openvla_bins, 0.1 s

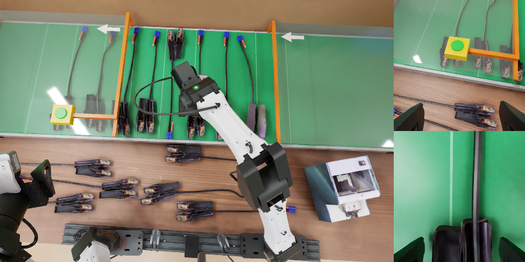R -3 -76 842, -3 4 100, 100 1 3, 62. L -371 83 566, -15 -58 80, 99 -16 7, 64. Camera 858, 2 -25 -97

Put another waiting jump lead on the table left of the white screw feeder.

129 126 118 128 128 128 170 128 128 128 128 128 128 175
